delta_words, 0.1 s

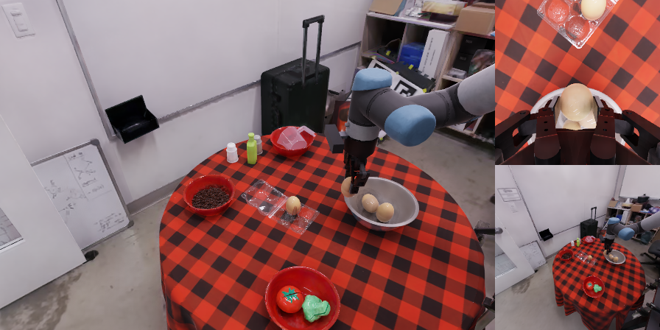R 255 568 636, 0 100 -1, -2 1 100, 40. Camera 712, -3 62 79, 100 4 0

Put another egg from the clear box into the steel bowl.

R right 107 tipaway 0 close 40
